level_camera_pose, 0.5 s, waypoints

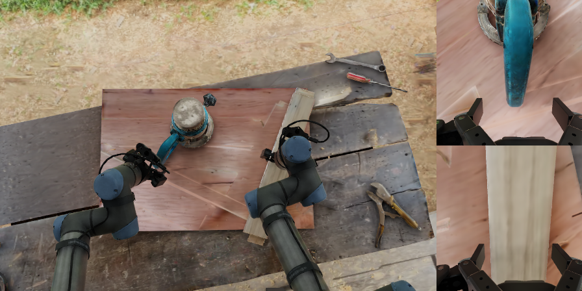R 218 1394 182, 0 100 0, 94 0 -35, 88. L -215 1348 174, 25 92 31, 76 1 -65, 87. Camera 1457, 0 98 17, 100 0 0
R554848295500600500594500465088 L446837294525592531576501435087

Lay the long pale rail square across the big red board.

R555853295500600500594500465088 L448843296525592531576501435087
